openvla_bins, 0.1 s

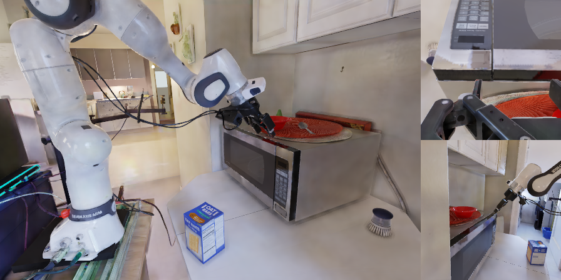R 207 -23 763, 58 70 42, -39 -22 89, 79. Camera 537, -4 -96 -27

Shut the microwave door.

125 122 126 128 128 128 255
